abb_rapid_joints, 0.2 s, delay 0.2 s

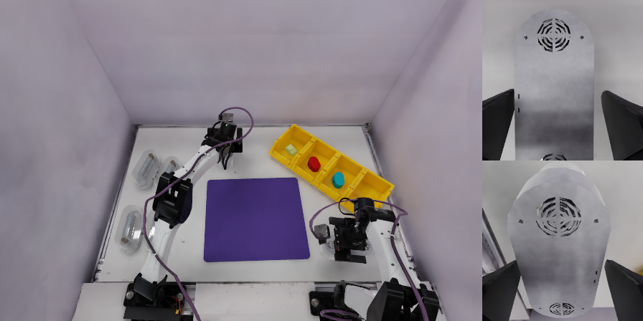R joints -10 71 46 -67 -10 -100, 175 -339 79, -1 17 -98, 100 0 -1, 85. L joints -23 139 118 -24 -18 -17, 586 109 79, 75 3 -66, 4 -100 -1, 88. Camera -83 6 989, 55 3 -84, 4 -100 -1
T_ROB_R: MoveAbsJ [-9.9,70.6,45.9,-67.3,-10.2,-99.5], vmax, fine, tool0;
T_ROB_R: g_MoveTo 84.8;
T_ROB_L: MoveAbsJ [-22.8,138.5,118.4,-23.9,-18.4,-16.8], vmax, fine, tool0;
T_ROB_L: g_MoveTo 87.6;

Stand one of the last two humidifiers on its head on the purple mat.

T_ROB_R: MoveAbsJ [-9.9,70.6,45.9,-67.3,-10.2,-99.6], vmax, fine, tool0;
T_ROB_R: g_MoveTo 84.7;
T_ROB_L: MoveAbsJ [-22.8,138.6,118.4,-23.8,-18.5,-16.7], vmax, fine, tool0;
T_ROB_L: g_MoveTo 34.8;
